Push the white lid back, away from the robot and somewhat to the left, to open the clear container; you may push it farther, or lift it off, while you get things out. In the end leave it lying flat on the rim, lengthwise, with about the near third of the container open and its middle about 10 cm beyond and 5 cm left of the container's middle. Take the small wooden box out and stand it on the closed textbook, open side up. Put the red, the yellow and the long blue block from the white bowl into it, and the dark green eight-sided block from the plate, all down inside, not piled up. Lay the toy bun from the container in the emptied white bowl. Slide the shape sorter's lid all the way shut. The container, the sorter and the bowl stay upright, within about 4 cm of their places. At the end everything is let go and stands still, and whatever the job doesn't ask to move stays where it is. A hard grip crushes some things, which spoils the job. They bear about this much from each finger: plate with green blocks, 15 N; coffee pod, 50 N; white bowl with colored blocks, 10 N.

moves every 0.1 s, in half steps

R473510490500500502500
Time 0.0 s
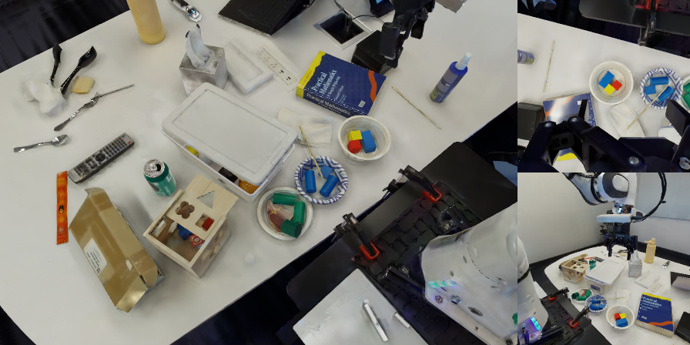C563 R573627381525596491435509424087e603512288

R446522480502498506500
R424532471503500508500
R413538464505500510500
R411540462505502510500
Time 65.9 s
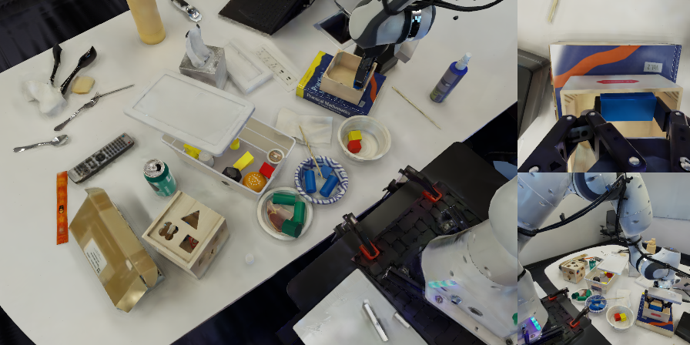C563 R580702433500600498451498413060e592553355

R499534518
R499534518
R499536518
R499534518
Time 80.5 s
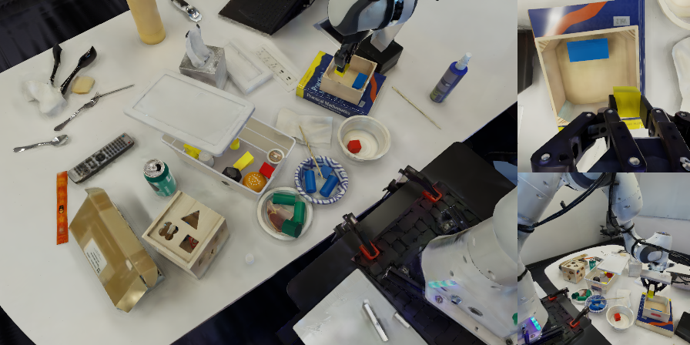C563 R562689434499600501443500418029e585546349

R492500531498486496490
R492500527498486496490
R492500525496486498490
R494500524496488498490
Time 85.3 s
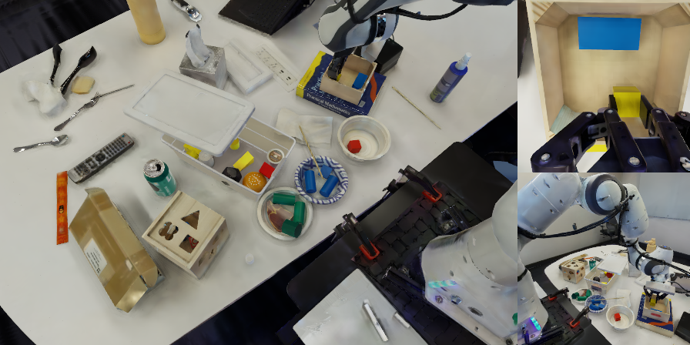C563 R561708440500600500452500412029e583562358

R500498498500500500510
R500498498500500500510
hold
hold
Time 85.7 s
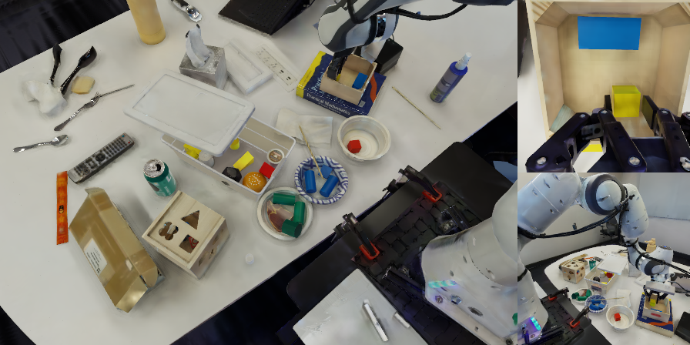C563 R561708440500600500452500412039e583562358

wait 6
R500452498
R500408498
R506392470498488500500
R513390431496476500500
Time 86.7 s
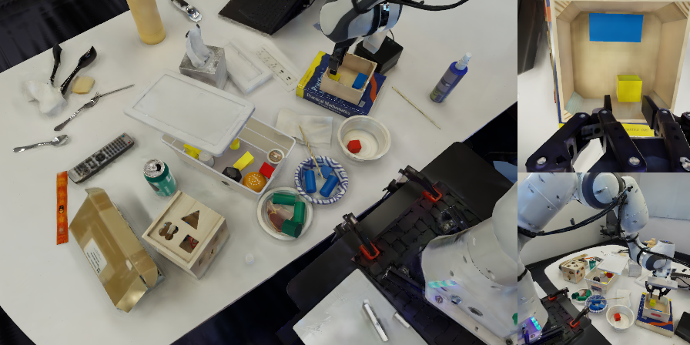C563 R560699442500600503454503411039e584557355

R519424396494464500500
R521456374492458501500
R520478386494460502500
R520490390496460504500
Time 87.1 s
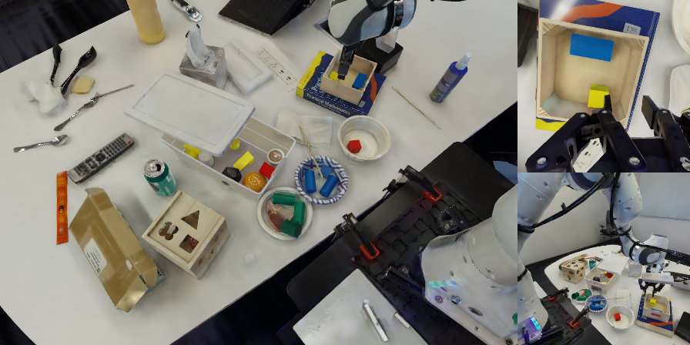C563 R563692429502600500469501405039e586546349

R521494392498460504500
R521494398498460504500
R519498396498462504500
R519500396498464504500
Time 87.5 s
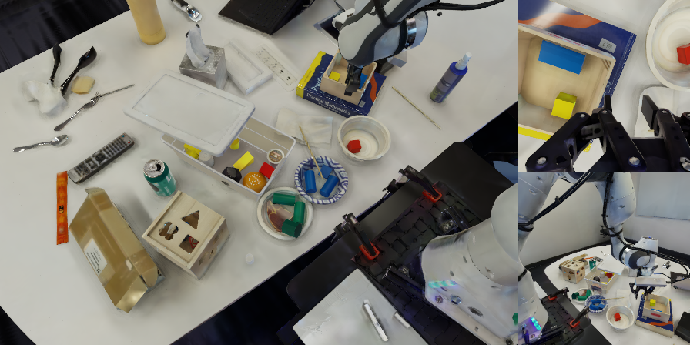C563 R565694415502600500486500401039e588541346

R519504396500464504500
R515500423500472504500
R515504425500476504500
R517510423500476504500
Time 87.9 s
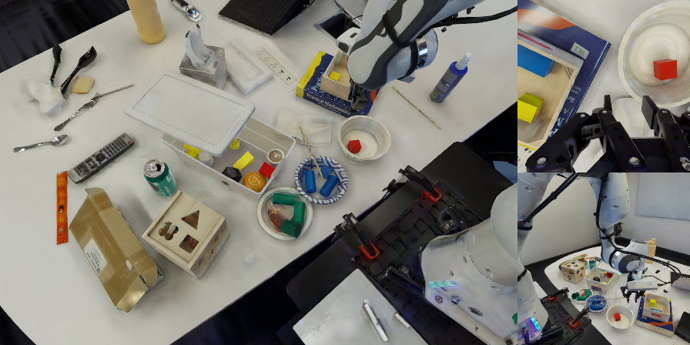C563 R567697403501600500498500400039e589538344

R518516419500476504500
R517512435500480502500
R518510445500482502500
R515508455500484502500
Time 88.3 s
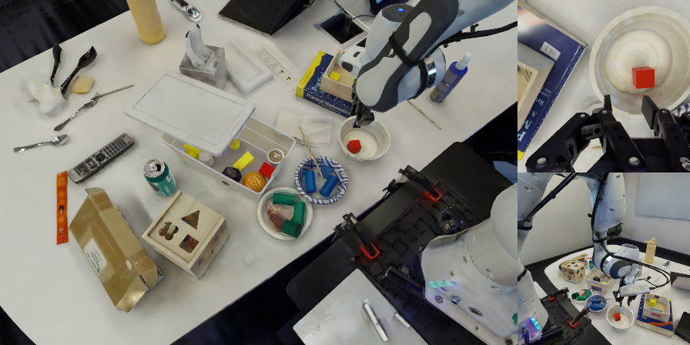C563 R569701392501600499505499400039e589538343

R513508461500486502500
R512506465500488500500
R510506471502488500500
R508504477502488500500
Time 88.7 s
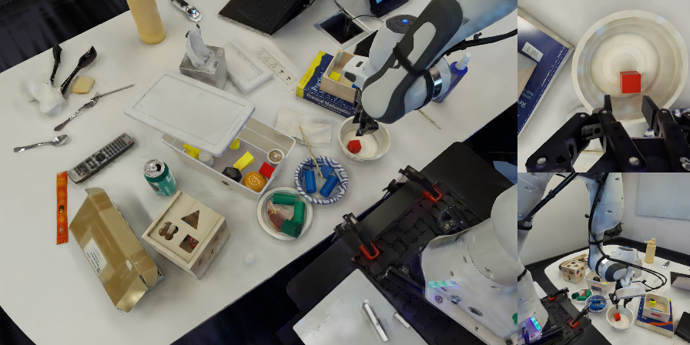C563 R570702388500600499508499400039e589538343

R507504481502490500500
R507506483500490502500
R507506485500490502500
R507508485500490502500
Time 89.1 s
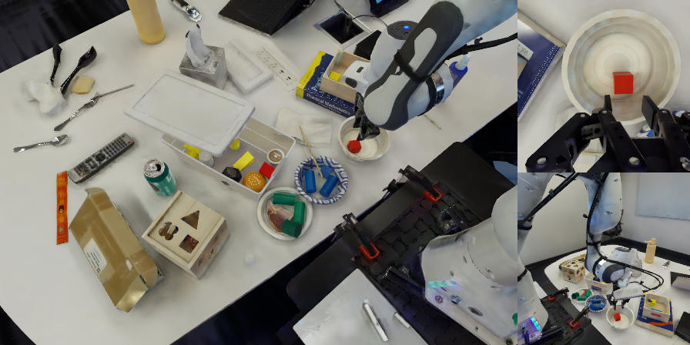C563 R571703384500600499511499401039e588538343

R507506489502492500500
R506504496502492500500
R504504500500494500500
hold
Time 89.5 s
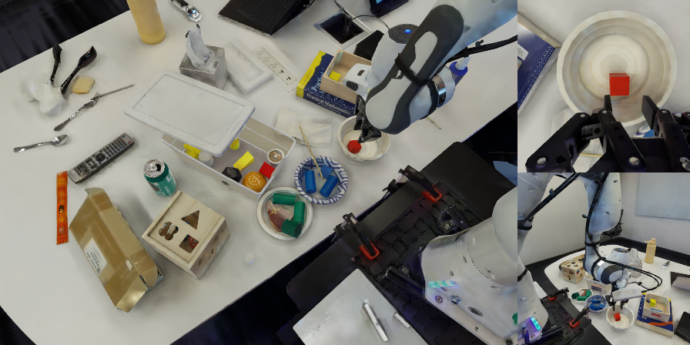C563 R571704383501600500512500401039e588538343

hold
hold
hold
hold
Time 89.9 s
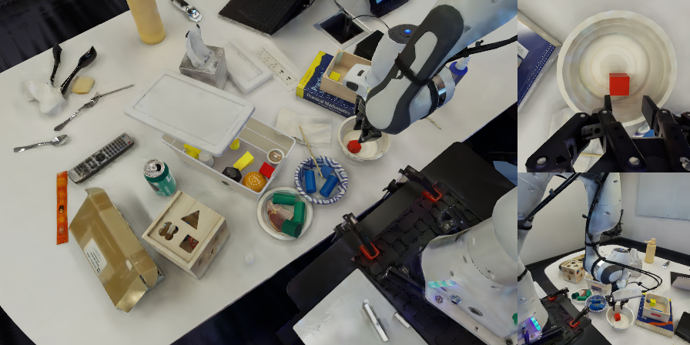C563 R571704383501600500514500401039e588538343

hold
R502502504
hold
hold
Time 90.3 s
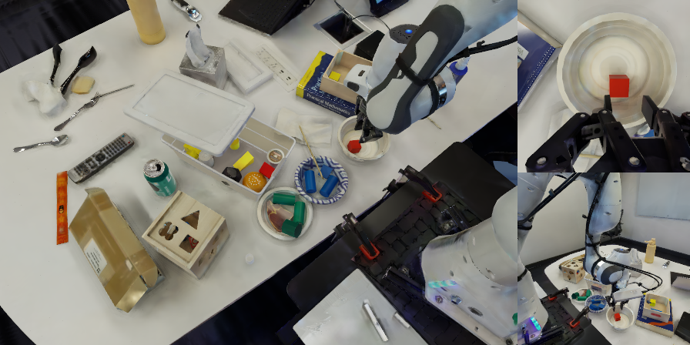C563 R572704383501600500515499401039e588538343

R496500502
R496500502
R494500500
R496500500
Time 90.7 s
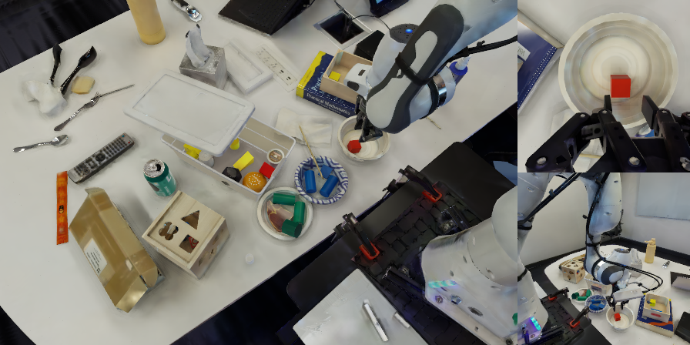C563 R572704383500600500514500401039e588538343

hold
hold
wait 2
R500518498500498500507
R500538498500498500507
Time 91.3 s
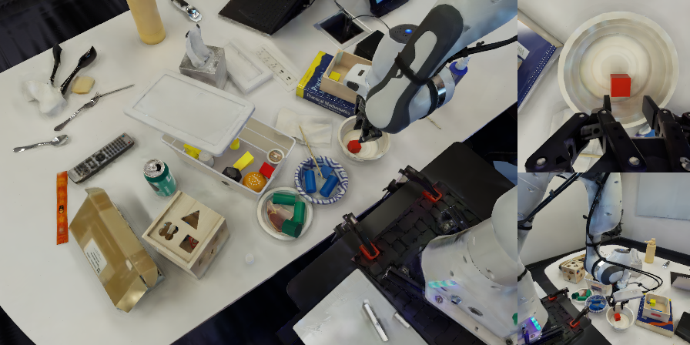C563 R571705383500600499514499401043e588539344

R500552500500498500506
R502558502
R502554506
R505538508
